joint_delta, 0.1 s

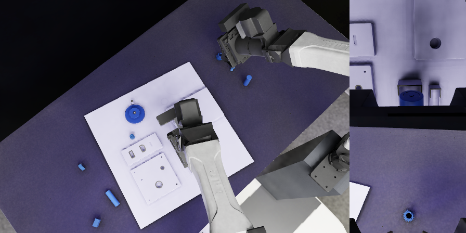R joints 1 106 68 -10 0 0, 454 -238 62, 67 2 -74, 2 -100 0, 43. L joints -31 109 80 -51 -3 -17, 297 70 54, 16 -4 -99, -23 -97 0, 29. Camera 236 198 880, 22 -20 -95, -68 -73 0

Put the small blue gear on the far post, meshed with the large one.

R500504503495500500501 L500500500500500500471
